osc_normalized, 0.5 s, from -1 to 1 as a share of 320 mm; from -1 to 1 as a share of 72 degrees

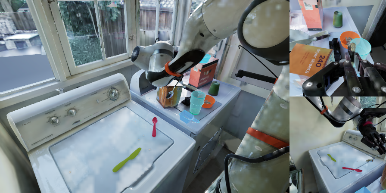R 491 -231 262, -8 -83 -56, -100 9 0, 15. Camera 1 393 652, 66 -50 -56, -61 -80 0

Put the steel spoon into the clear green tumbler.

[-0.168, -0.329, 0.115, -0.256, 0.010, 0.045, 1.00]
